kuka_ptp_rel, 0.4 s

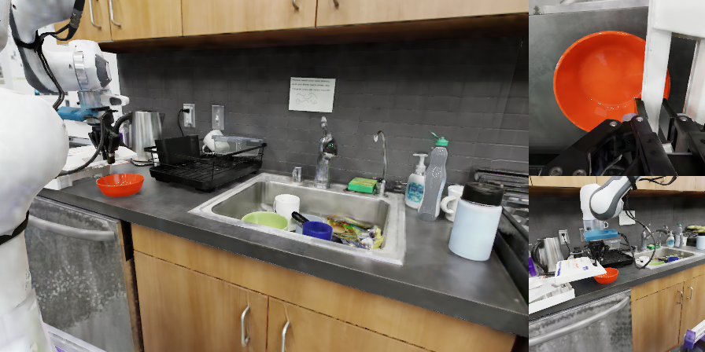R joints 20 17 17 -112 -12 132 53, 519 354 106, 9 -2 -100, 18 98 0, 18. Camera -151 -413 320, 91 32 -27, 34 -94 3

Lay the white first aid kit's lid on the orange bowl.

PTP_REL {A1 -4.32, A2 -5.61, A3 -0.05, A4 -8.78, A5 1.94, A6 3.82, A7 -4.74}
GRIP(0.2)
